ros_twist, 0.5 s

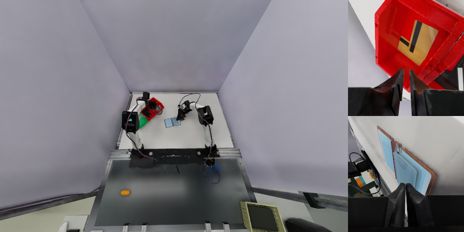R 355 -30 27, -19 79 -58, 14 -56 -82, 0. L 496 239 102, 45 -34 -82, -77 32 -55, 11. Camera -162 13 954, 51 -1 -86, -1 -100 0

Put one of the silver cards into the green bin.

right_twist: {linear: {x: 0.000, y: 0.000, z: 0.000}, angular: {x: 0.01, y: -0.01, z: 0.00}}
right_gripper: {position: 0.000}
left_twist: {linear: {x: -0.038, y: -0.049, z: 0.005}, angular: {x: -0.48, y: 0.22, z: 0.44}}
left_gripper: {position: 0.010}
